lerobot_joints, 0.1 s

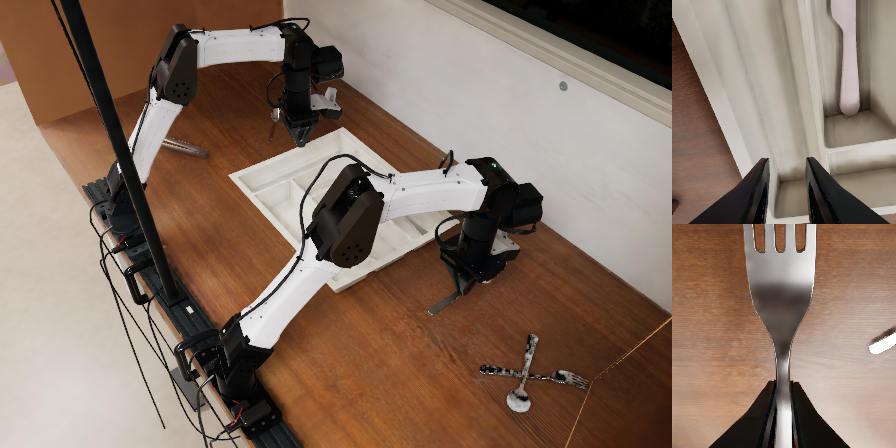R joints -15 131 122 -84 1 -16, 416 -366 107, -8 0 -100, 1 -100 0, 10. L joints -12 124 116 -82 -1 1, 413 171 124, -2 1 -100, -22 -98 -1, 23. Camera -195 -834 987, 41 59 -70, 81 -59 -1
{"right_j1.pos": -14.8, "right_j2.pos": 130.7, "right_j3.pos": 121.8, "right_j4.pos": -84.3, "right_j5.pos": 1.4, "right_j6.pos": -15.7, "right_grip.pos": 10, "left_j1.pos": -12.4, "left_j2.pos": 123.6, "left_j3.pos": 116.4, "left_j4.pos": -82.1, "left_j5.pos": -1.2, "left_j6.pos": 1.0, "left_grip.pos": 25}

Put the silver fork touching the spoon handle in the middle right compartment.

{"right_j1.pos": -11.0, "right_j2.pos": 126.2, "right_j3.pos": 121.2, "right_j4.pos": -84.8, "right_j5.pos": 0.1, "right_j6.pos": -21.1, "right_grip.pos": 5, "left_j1.pos": -8.6, "left_j2.pos": 115.7, "left_j3.pos": 107.4, "left_j4.pos": -79.8, "left_j5.pos": -1.2, "left_j6.pos": 10.5, "left_grip.pos": 24}
